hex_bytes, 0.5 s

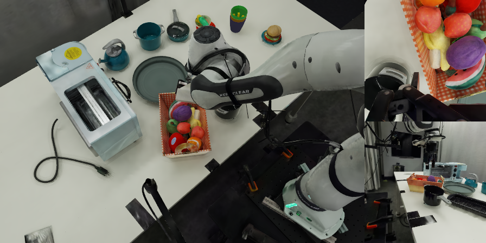R 41 878 523, -5 100 1, -98 -5 19, 88. Camera 1059, -1 89 45, 100 1 0

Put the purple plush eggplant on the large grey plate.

88C8F18D584B8028CC010
